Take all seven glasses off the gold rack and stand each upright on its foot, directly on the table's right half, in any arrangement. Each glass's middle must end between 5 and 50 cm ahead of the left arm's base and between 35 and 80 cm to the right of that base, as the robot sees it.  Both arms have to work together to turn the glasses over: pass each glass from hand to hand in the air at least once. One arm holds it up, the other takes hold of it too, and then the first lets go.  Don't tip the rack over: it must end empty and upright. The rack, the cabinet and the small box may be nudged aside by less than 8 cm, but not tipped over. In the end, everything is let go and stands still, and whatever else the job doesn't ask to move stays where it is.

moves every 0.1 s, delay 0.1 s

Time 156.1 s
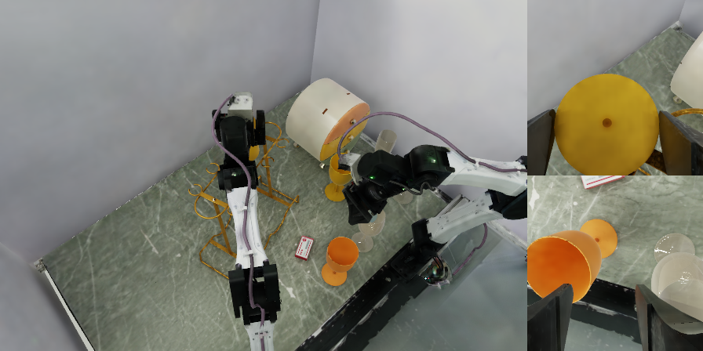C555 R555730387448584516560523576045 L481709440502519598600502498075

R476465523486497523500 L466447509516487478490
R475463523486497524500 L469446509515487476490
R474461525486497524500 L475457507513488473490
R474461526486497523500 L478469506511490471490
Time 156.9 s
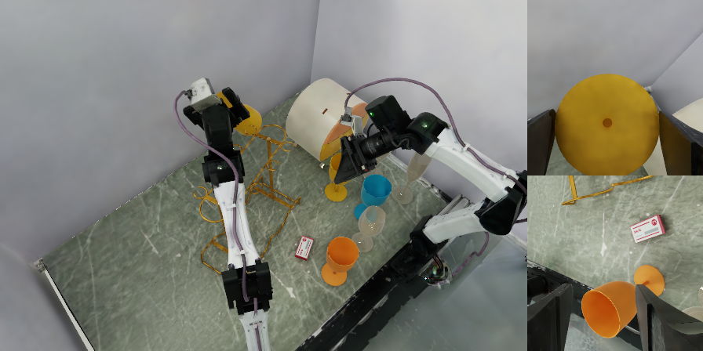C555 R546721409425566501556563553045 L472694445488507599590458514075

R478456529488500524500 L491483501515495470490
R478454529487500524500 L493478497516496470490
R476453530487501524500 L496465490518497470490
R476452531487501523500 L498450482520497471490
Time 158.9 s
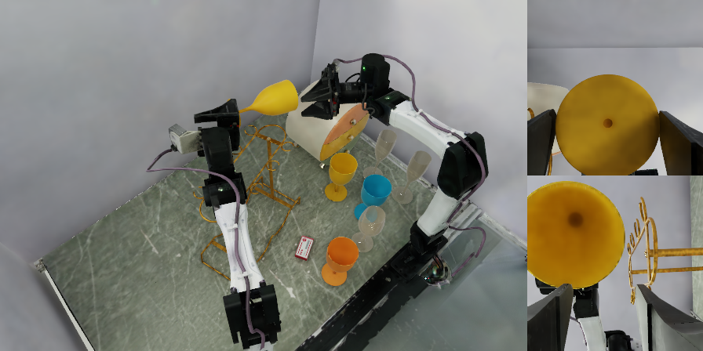C555 R522695446400508500508600495045 L482684431490509599510401510075

R494477505503501506500 L500468487509501496490
R494478505502501506500 L499469488508501497490
R494478506502501506500 L499470488508501498490
R495480505503501505500 L498471489508500499490
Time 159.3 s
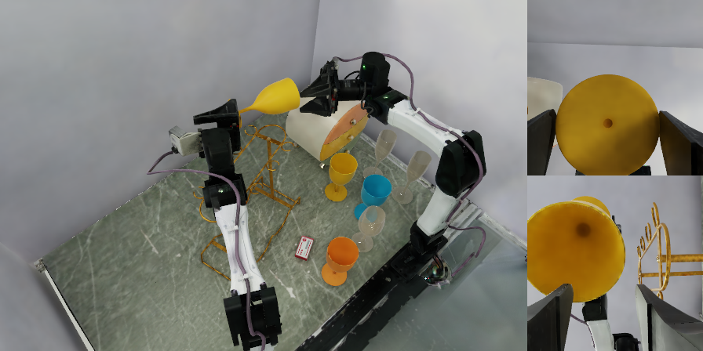C555 R521693448400505500505600492045 L483683430490509599505401510075

R496481502504501505500 L498470489508500499490
R497482501505501504500 L498470490508500500490
R498483500505501504500 L498471490509500500490
R498484500505501503500 L498472491508500501490
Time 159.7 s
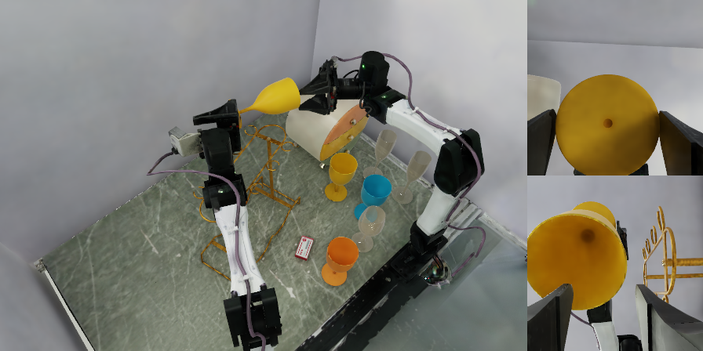C555 R520692449400504500504600491045 L483682429491509599504401509075

R498484500505501503500 L499476493507500501490
R498486500505501503500 L499484498506500501490
R498491500503501502500 L500493501503500500490
R498497500 L500498503
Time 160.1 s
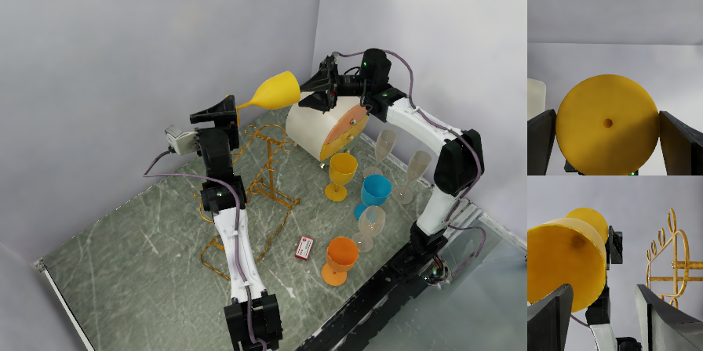C555 R520688449400501501501600495045 L483675427490503599504400503075

L500502503
L500502503
L500502503
L499502503
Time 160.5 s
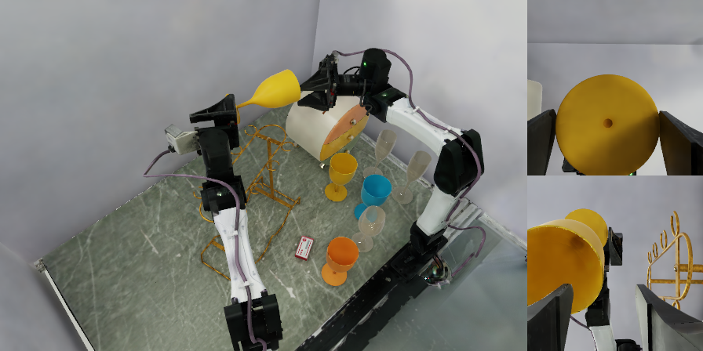C555 R519688449400501501501600495045 L483675427490502600504400502075

L499502503
L499502503
L499504503
L499507503
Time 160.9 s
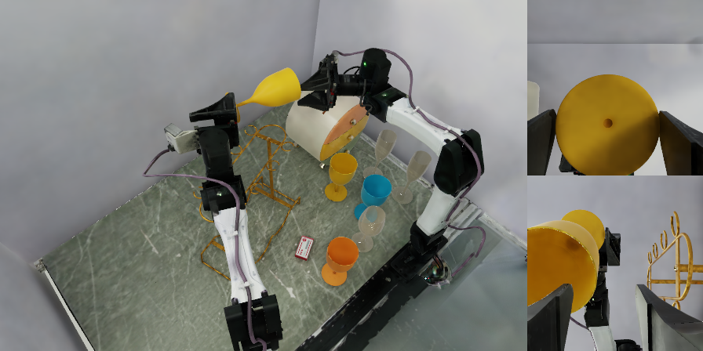C555 R519688449400501501501600495045 L483673426490501600504400501075

L499508504
L499508503
L500506502
L500503500
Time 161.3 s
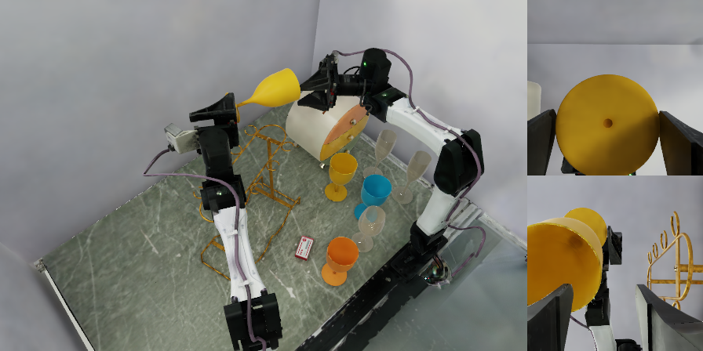C555 R519688449400501501501600496045 L483674427490502600504400502075

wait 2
R493500498
R487499496
R486499496
R487500496
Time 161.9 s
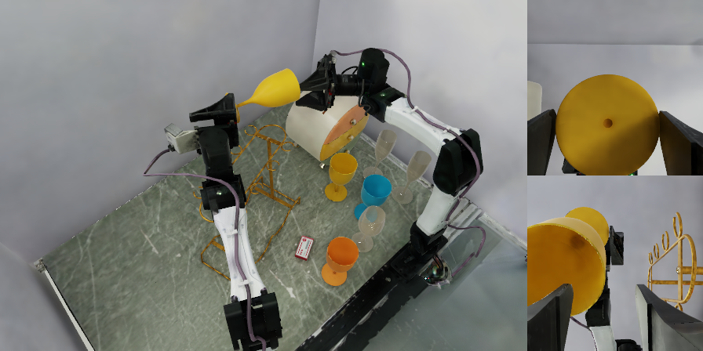C555 R517687448400500500500600496045 L482675427490502600504400502075

R489501499
R490501500
R490501500
R491502500
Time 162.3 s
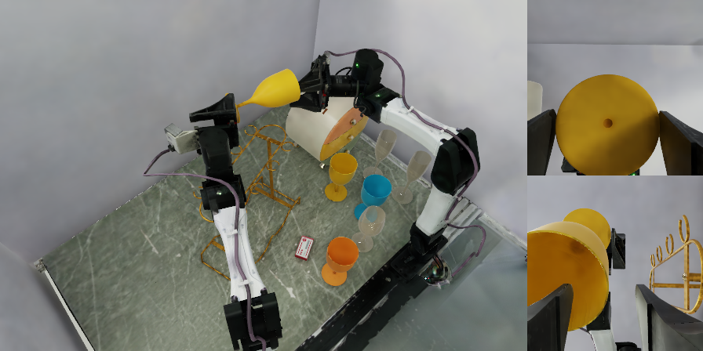C555 R514687447400500500500600496045 L482675427490502600504400503075

R491502500
R491502500
R492502500
R495502501500501499483
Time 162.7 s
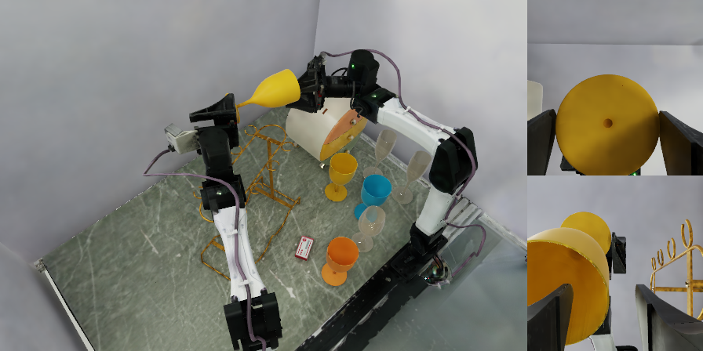C555 R511687446400500500500600496045 L482675427490502600504400503075

R498502502500501499483
R500502502500501499487
R500502501
R500502501
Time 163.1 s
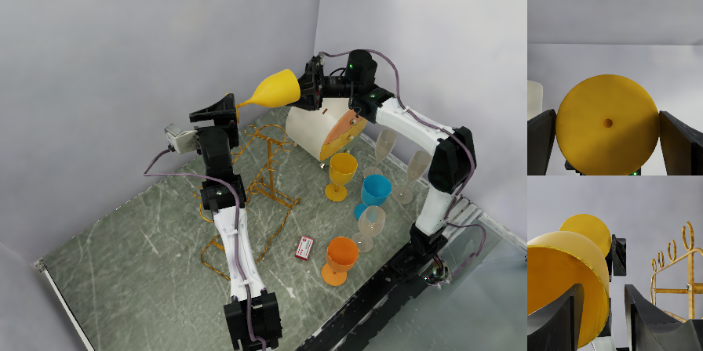C555 R510687446400501500501600496029 L482675427490502600504400503075

R500502501
hold
R500500500501500500488
R500500500500500500488
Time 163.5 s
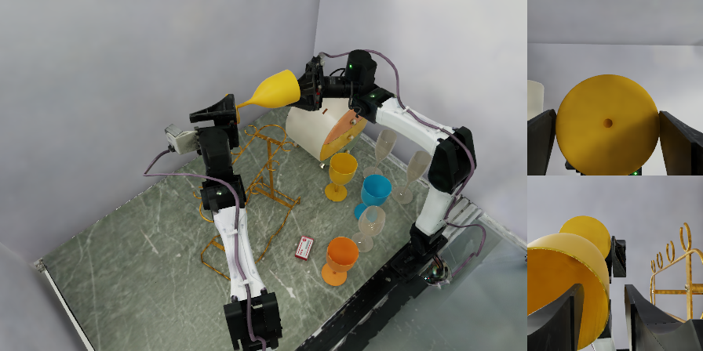C555 R510687446400501501501600495027 L482675428490503600504400503075

R500500500500500500491
hold
hold
hold
R500500500500500500483
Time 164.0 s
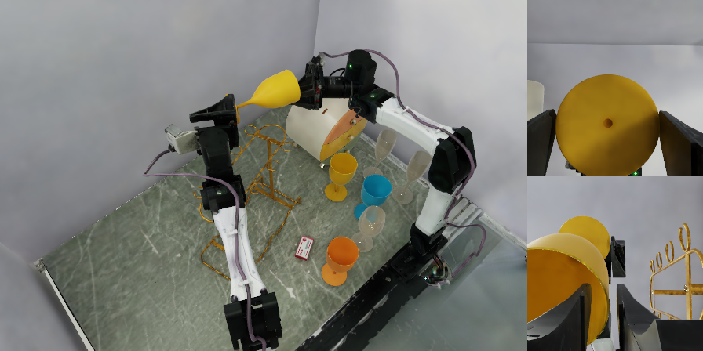C555 R510687446400501501501600495017 L482675428490503600504400503075

R500500500500500500483
R500500500500500500490
hold
hold
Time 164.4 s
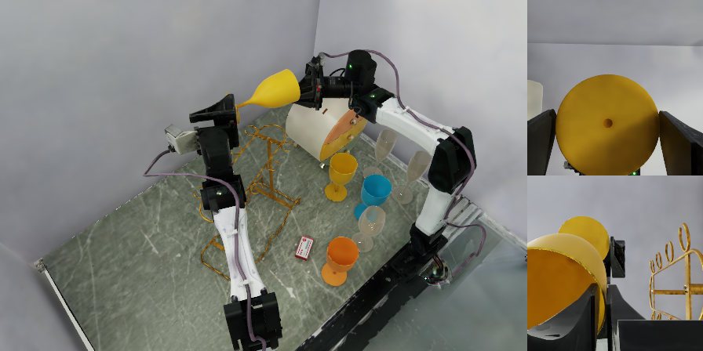C555 R510687446400502501502600495005 L482675428490503600503400503075

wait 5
L501499500501500501514
L501499500500500501512
L501499500500501501511
hold
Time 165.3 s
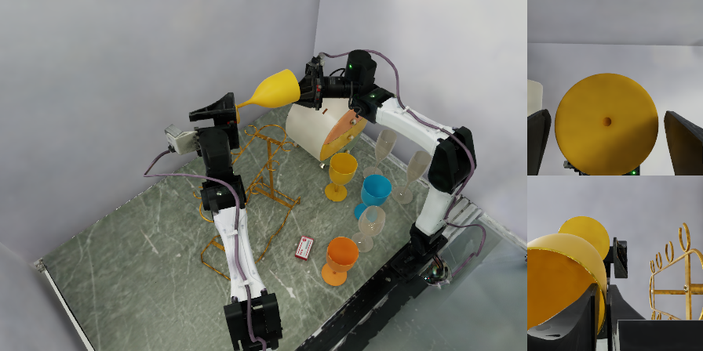C555 R510687446400502501502600495005 L483675427490502600504400503085

L500501502
L500501502
L500501502
L493501493
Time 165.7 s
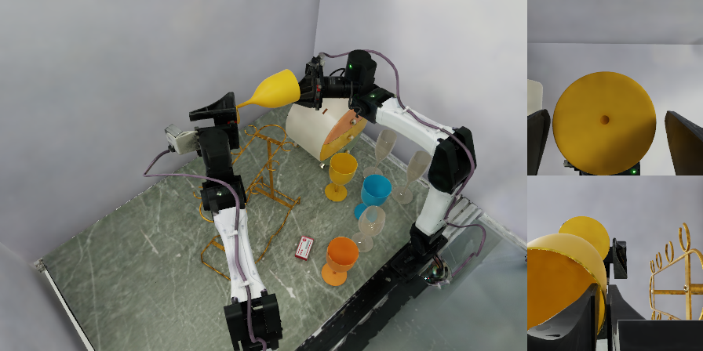C555 R510687446400502501502600495005 L483675427491502600504400503086

L486501485
R508499493502498499496 L480501471
R516499485503495498496 L478500460
R518499484504495498496 L484496464
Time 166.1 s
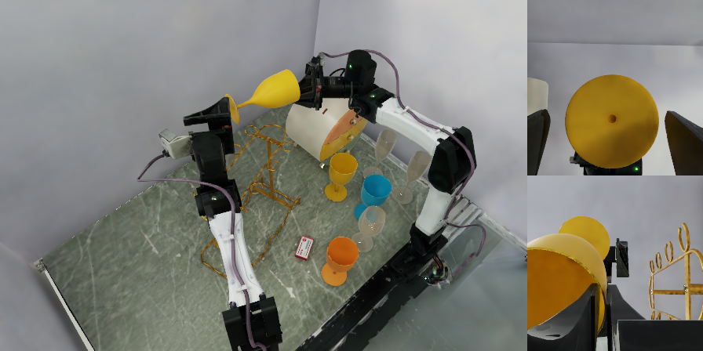C555 R510688446400502501502600496005 L479677423491504599504400505086

R528497473506492497496 L490493465503501501500
R537496465507490497496 L493495467503501501500
R543499460508488495496 L492504466
R544503457509486494496 L491504469
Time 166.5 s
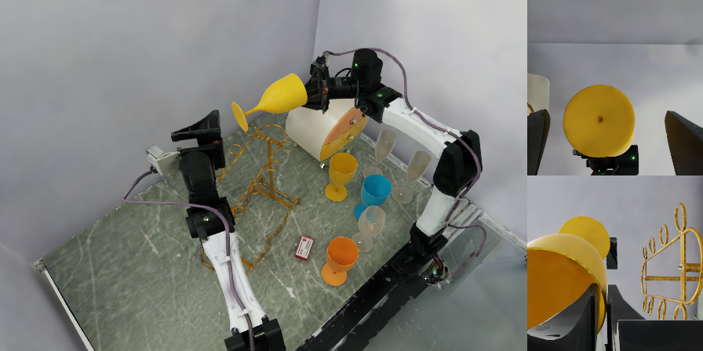C555 R515686442400504497504600501005 L475674411490503599504400503086

R544509457509485492496 L493501474
R540515459508485490496 L495500480
R540520461509485488496 L498504489
R540520461510485488496 L498506496
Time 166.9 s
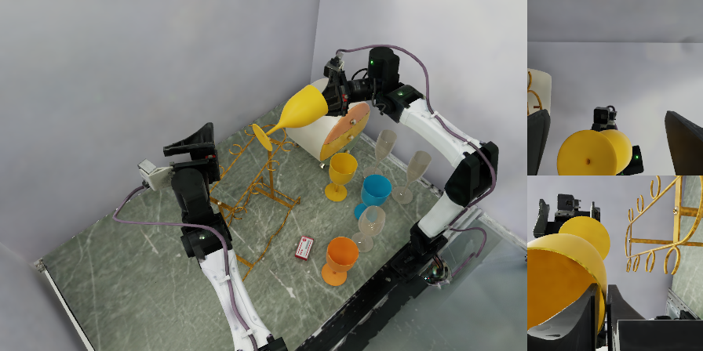C555 R526687433401512488510599513005 L472673402490501599504400502086

R539521462513486487496 L498507501
R538525462515486486496 L498508502
R531533468516488484496 L497507502
R524540476516491483496 L497507502
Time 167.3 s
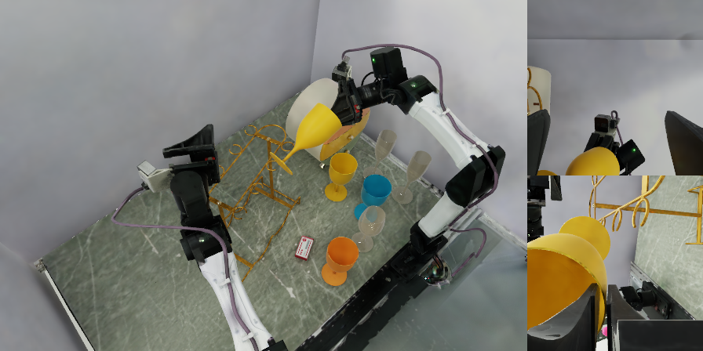C555 R534691426405527481520593530005 L473673401491501600504400502086

R515549488516495481496 L497506502
R508553496516497480496 L497504502
R504553499518498480496 L498503502
R503555501518500479496 L498502501
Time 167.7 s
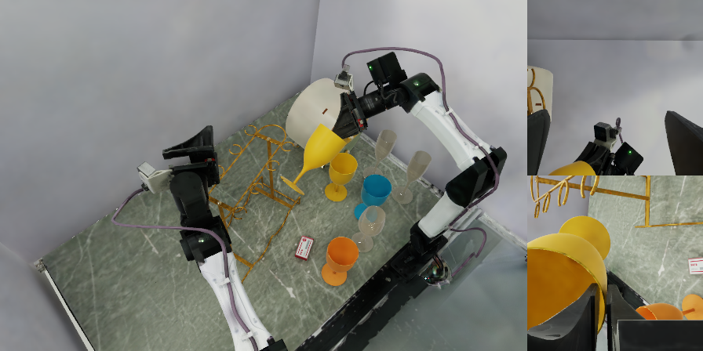C555 R538701424412545485533581548005 L472674401491501600504400502086

R505556500517501478496 L499503502
R508553499518502479496 L499503502
R511546497520501480496 L500502502
R514540496521501481496 L500502501
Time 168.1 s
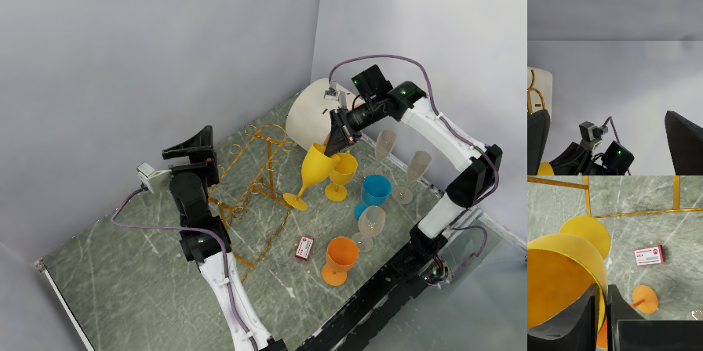C555 R538716424424565493548563560005 L472674401490501600504400502086

R516536493522501482496 L500502501
R518535492521501482496 L500502501
R521536489521502481496 L500502501
R522535489521502481496 L500502501
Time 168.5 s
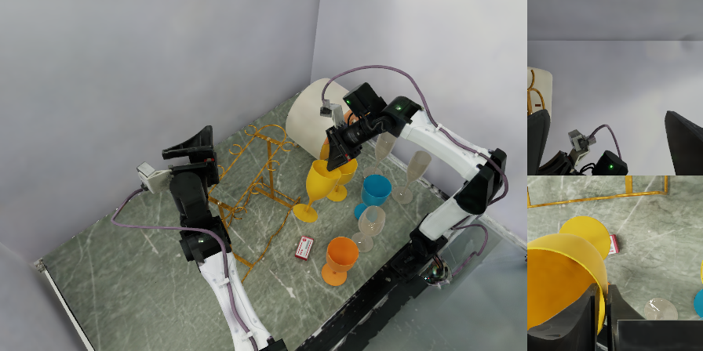C555 R541726420437578506557540572005 L472674401490501600504400502086

R521534490520503483496 L500502501
R520531493517503485496 L500502501
R517527498514504488496 L500502501
R514521500511505491496 L500502501
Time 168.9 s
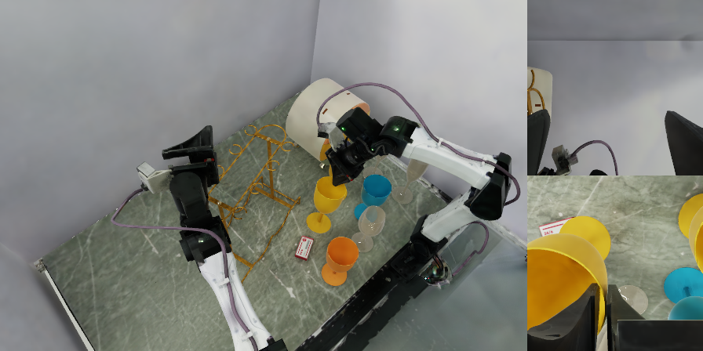C555 R546735415451585519560517578005 L472674401490501600504400502086

R511518501508505494496 L500502501
R509516500506504497496 L500502501
R508514500504504498496 L500502501
R507513499503504499496
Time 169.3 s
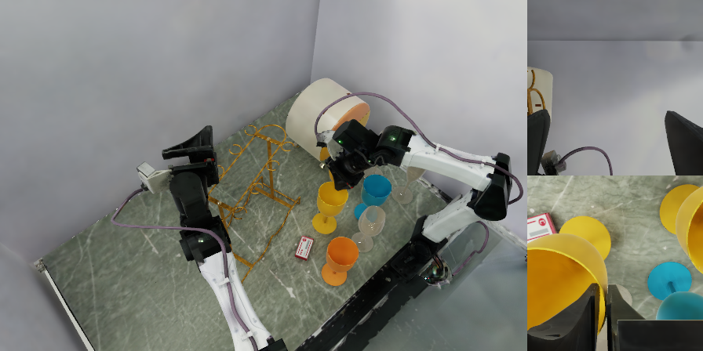C555 R548739415458586527562506579005 L472674401490501600504400502086

R505512498502503499496
R505513497502503499496
R505513497502503499496
R505510498
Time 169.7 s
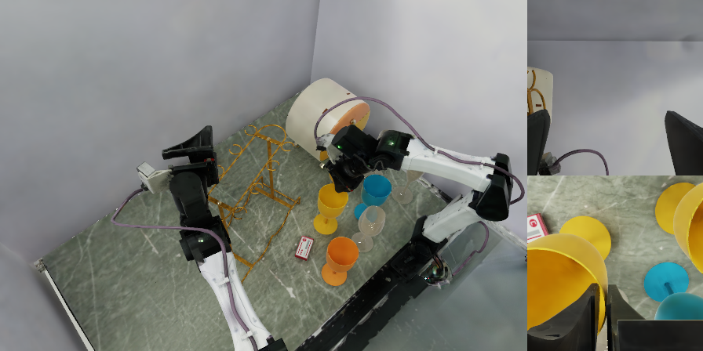C555 R549742415459586529562502578004 L472674401490501600504400502086

R505507498
R505504499
R505505498
R506505498
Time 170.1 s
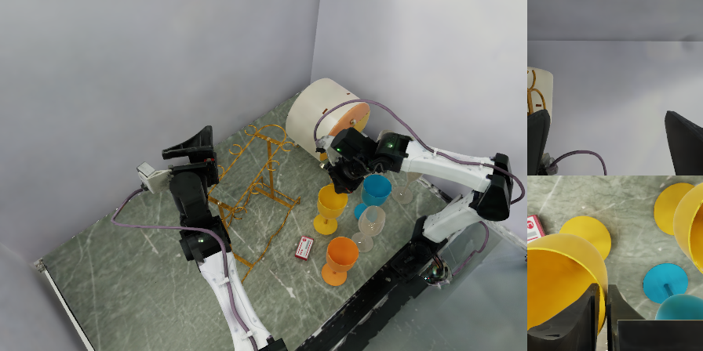C555 R549743415460586531562501578004 L472674401490501600504400502086

R506505498
R505504498
R502502499
R501502499
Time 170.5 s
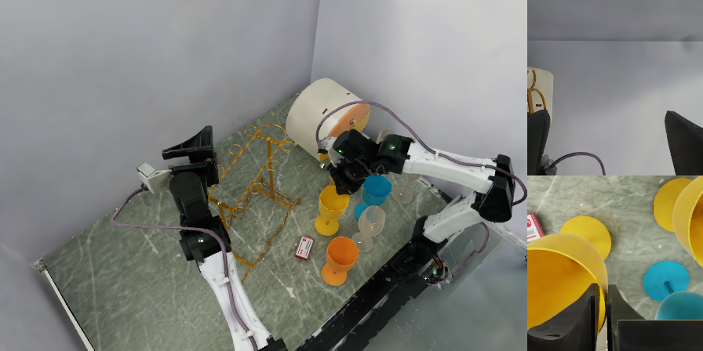C555 R550744414460586531564501577004 L472674401490501600504400502086

hold
hold
hold
hold
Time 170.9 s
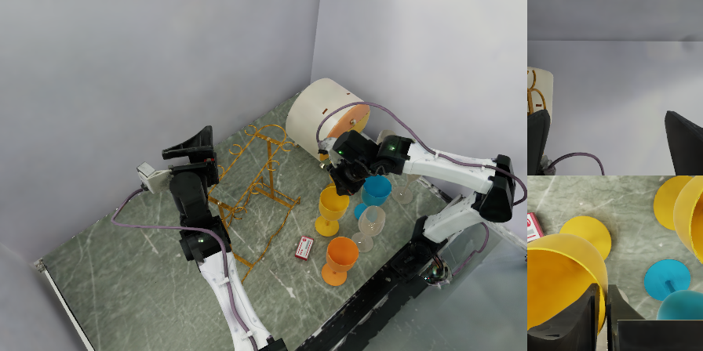C555 R550744414460586532564502577004 L472674401490501600504400502086

hold
R500504500
R500508500499499500496
R500510500
R499510500
R498509500
R498508500
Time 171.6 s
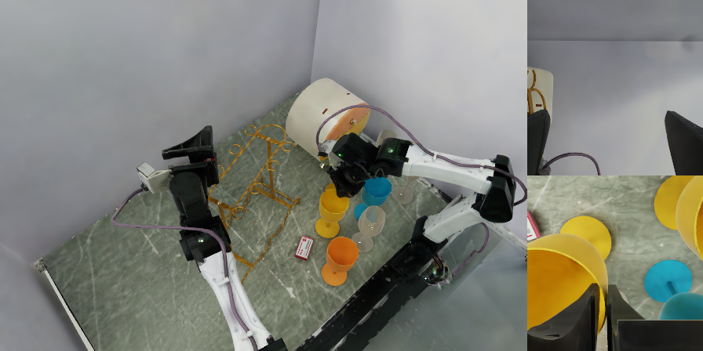C555 R550747414461587531564501577004 L472674401490501600504400502086

R498508500
R498508500499499502496
R498506500
R498503499
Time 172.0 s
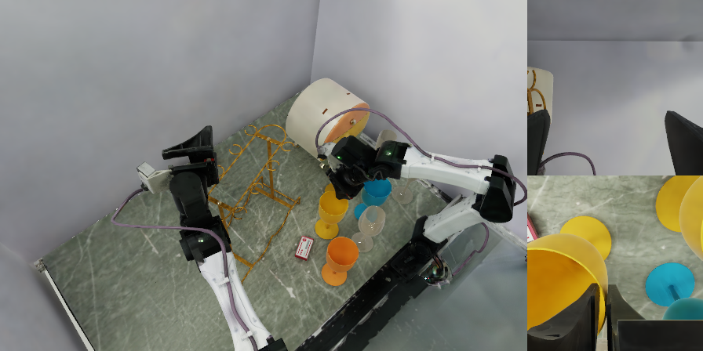C555 R550750414461586531564501577004 L472674401490501600504400502086

R498503499
R497503499
R497503499
R498503499
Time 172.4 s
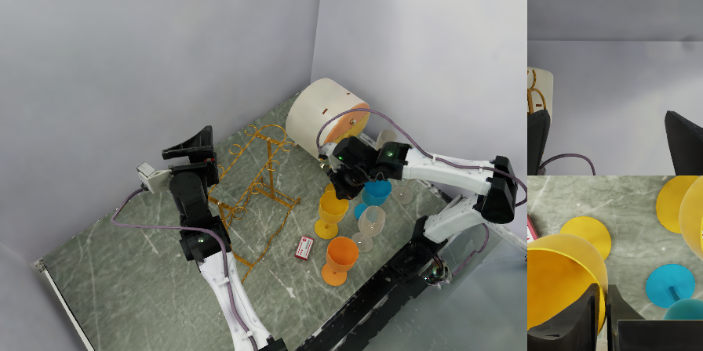C555 R550749414460586532564502577004 L472674401490501600504400502086

R498503499
R499503499
R500503499
R501503499
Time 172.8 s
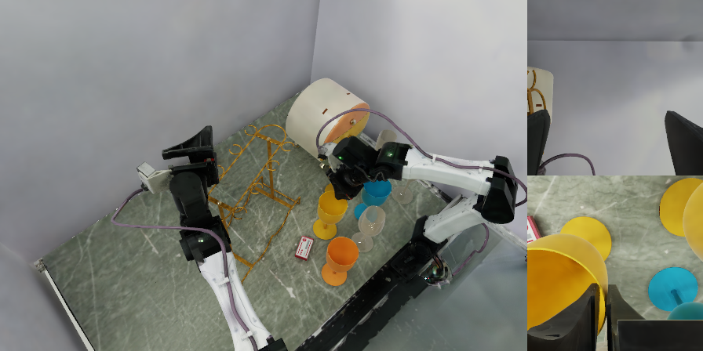C555 R550750414458585531564503577004 L472674401490502600504400502086

R501502500
R501502500
R501502500
R501502500
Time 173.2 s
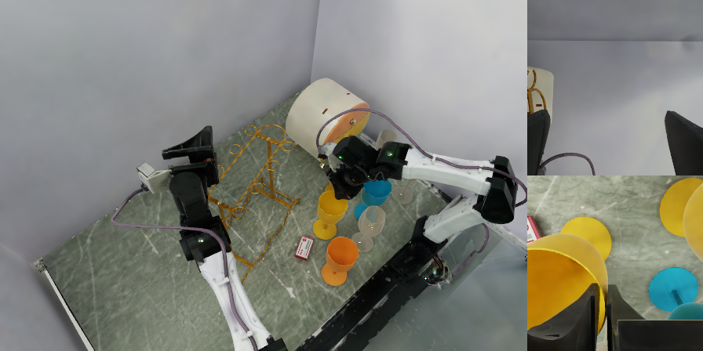C555 R550750414458585531564503577004 L472674401490502600504400502086

R501502499
R501502499
R501502499
R501502499499500498540
R501502499499500498540
R501501499499500499536
R502496499501500501505
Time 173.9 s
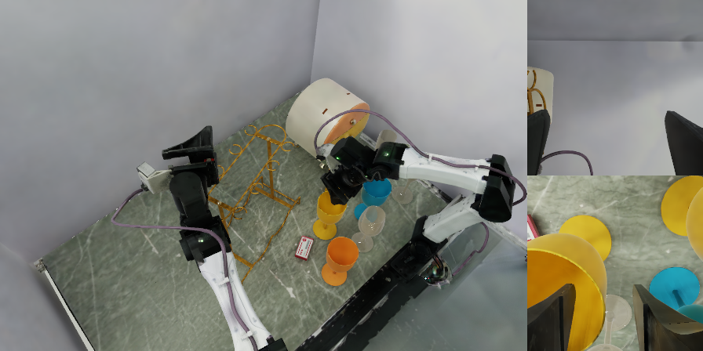C555 R549751414460587529564503577042 L472674401490502600504400502086

R502494499
R502494500
R502495500
R501497500
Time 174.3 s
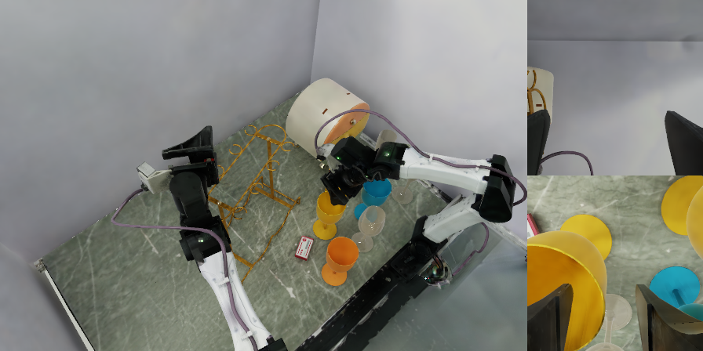C555 R550751414459586530563503577045 L472674401490502600504400502086

R504490498
R508481496
R512467494503501503500
R512454493506501507500
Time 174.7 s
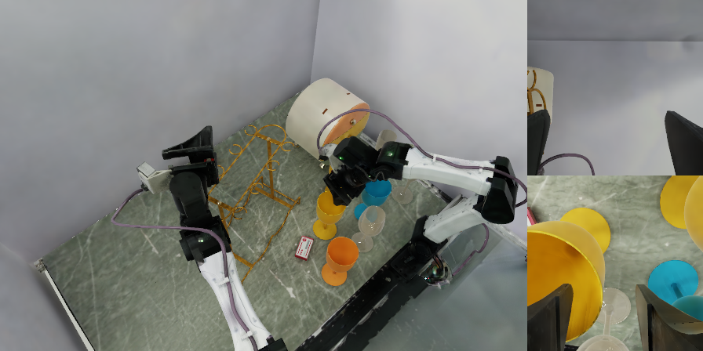C555 R552749413460587529564503577045 L472674401490502600504400502086

R512443492510501512500
R514439491512502514500
R513448494511503513540
R512457497510504512540
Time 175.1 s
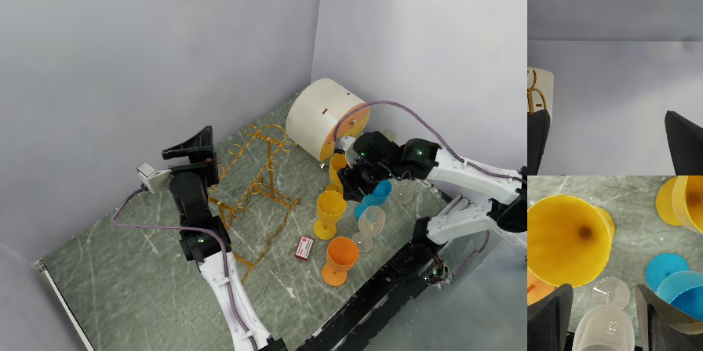C555 R556734408449579535561504579051 L472674401490502600504400502086

R507474502507505507531
R502485504504505503500
R498491505502504502500
R496492505501504502500
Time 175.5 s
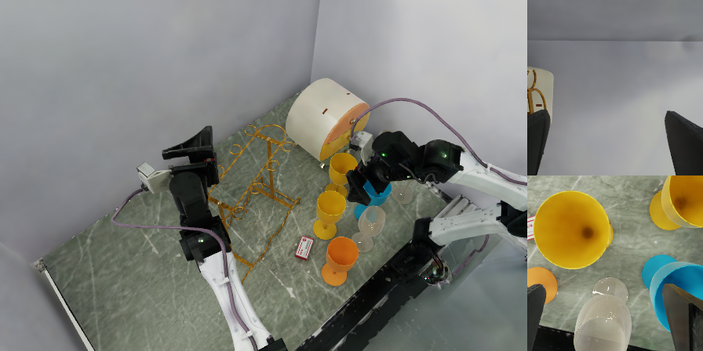C555 R559727407444573540562504579086 L472674401490502600504400502086

R495492505501503502500
R495492505501503502500
R495493505502502502500
R497495504
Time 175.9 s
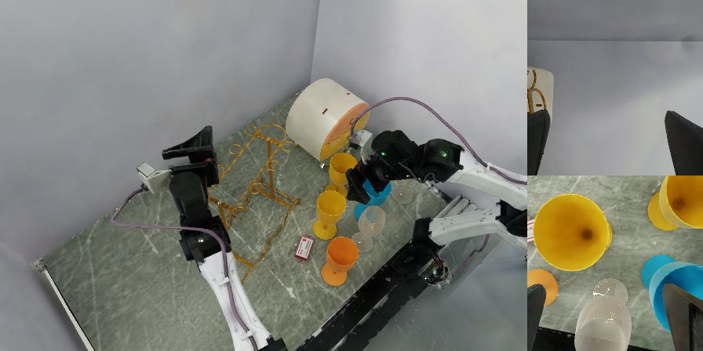C555 R559726407445573541563504578086 L472674401490502600504400502086

R498497502
R497497501
R497497501
R497497500
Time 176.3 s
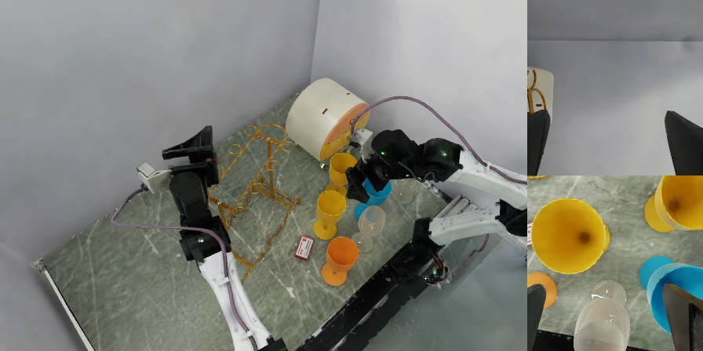C555 R559725408445572543564503577086 L472674401490502600504400502086

R498498500
R498499500
hold
hold
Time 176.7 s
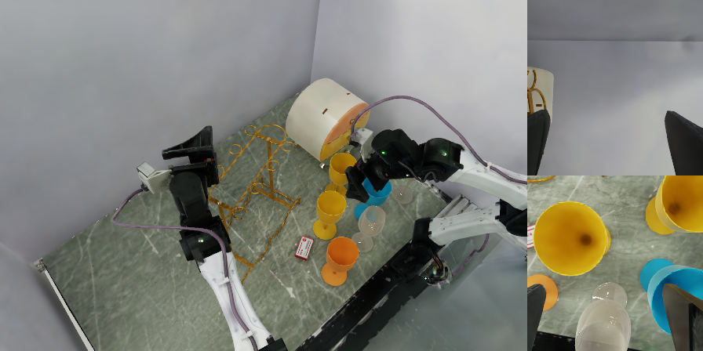C555 R558725408445571543564503577086 L472674401490502600504400502086

hold
hold
hold
hold
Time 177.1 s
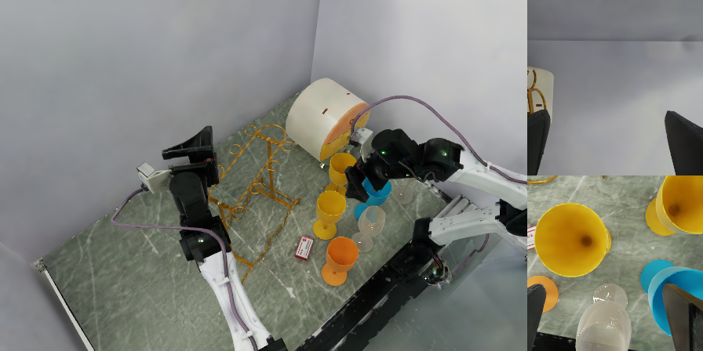C555 R558725408444571543564503577086 L472674401490502600504400502086

hold
hold
hold
hold
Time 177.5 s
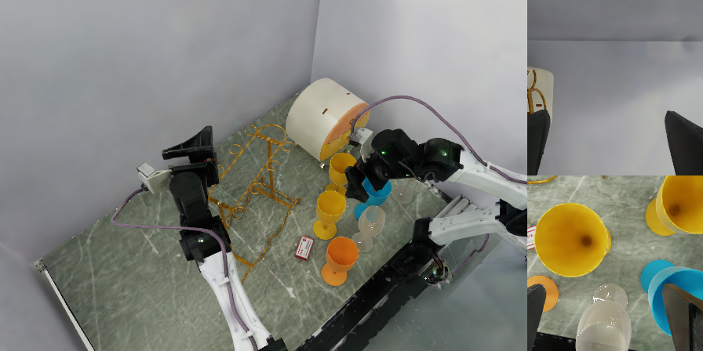C555 R558725408444571543564503577086 L472674401490502600504400502086

hold
hold
hold
hold
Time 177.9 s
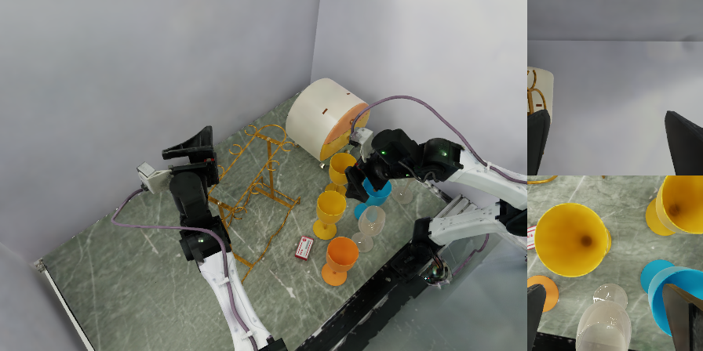C555 R558725408444571543564503577086 L472674401490502600504400502086

done
